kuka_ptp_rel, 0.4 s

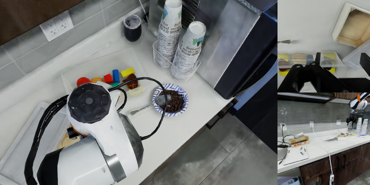R joints -6 9 -6 -109 3 132 5, 646 -124 236, 23 -2 -97, 31 95 6, 73. Camera 401 -75 896, 34 -31 -89, -66 -75 1

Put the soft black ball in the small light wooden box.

PTP_REL {A1 -0.83, A2 8.45, A3 -0.18, A4 9.34, A5 1.34, A6 -1.08, A7 1.84}
GRIP(68.3)
